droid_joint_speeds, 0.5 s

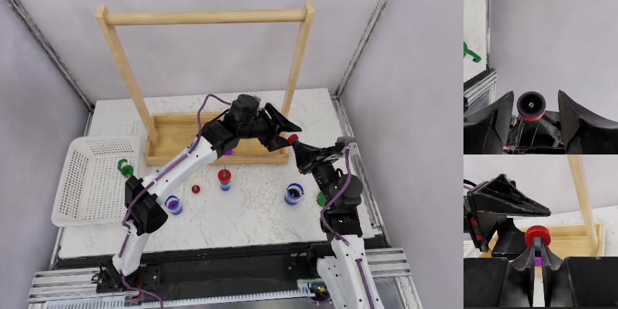R joints -2 36 29 16 -17 26, 291 -243 311, 95 28 15, 32 -86 -39, 7. L joints -50 127 129 -26 21 -87, 328 -230 308, 27 -88 -39, 22 -34 91, 52. Camera -105 -36 965, 50 -2 -87, -6 -100 -1

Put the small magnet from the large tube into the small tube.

[0.00, 0.00, 0.00, 0.00, 0.00, 0.00, 1.00, -0.02, 0.01, -0.02, 0.03, -0.02, -0.01, 0.40]
